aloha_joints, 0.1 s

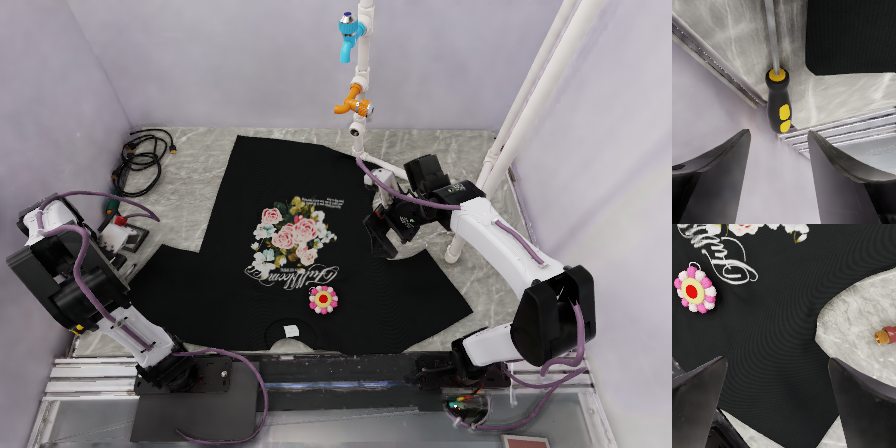R joints 23 80 63 -45 -25 -24, 264 -135 157, 24 55 -80, 82 -56 -14, 87. L joints 41 98 66 -61 -6 70, 173 525 76, -10 5 -99, -48 -88 0, 50. Camera -190 9 945, 53 -4 -85, -2 -100 3
[0.723, 1.708, 1.159, -1.062, -0.112, 1.216, 0.58, 0.402, 1.389, 1.105, -0.788, -0.428, -0.423, 1.00]

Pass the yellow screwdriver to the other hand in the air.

[0.730, 1.728, 1.139, -1.042, -0.118, 1.233, 0.57, 0.402, 1.389, 1.105, -0.788, -0.428, -0.423, 1.00]
